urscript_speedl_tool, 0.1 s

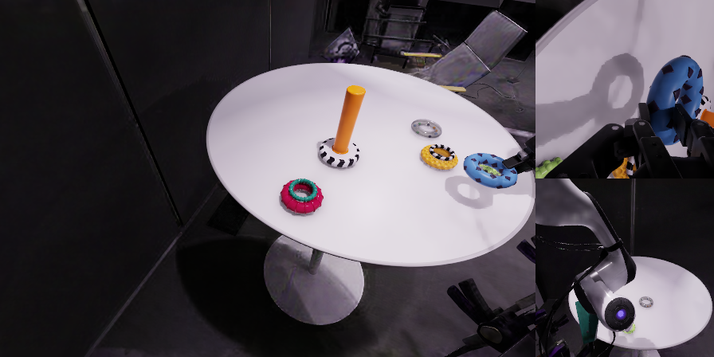R 519 376 393, -73 68 -2, -68 -73 -4, 28. Camera 464, 1 73 69, 100 -1 0

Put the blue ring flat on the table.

speedl(in_tool([0.007, -0.074, 0.051, 0.00, 0.03, -0.03]), a=5)
rq_move(225)
